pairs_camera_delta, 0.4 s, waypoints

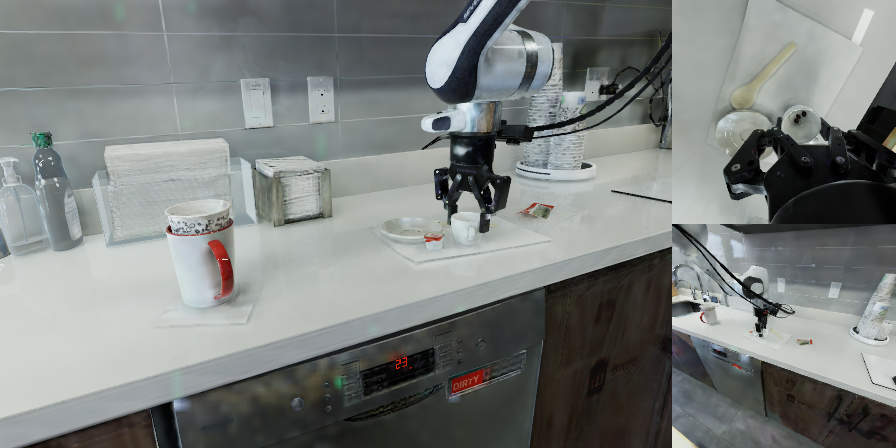R 242 0 780, 4 95 30, 63 21 -75, 64. Camera 286, -4 -95 -30

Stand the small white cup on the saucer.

position x=-11 y=-39 z=-7 rotation rx=+0.0 ry=-0.5 rz=-0.1 grip=-40
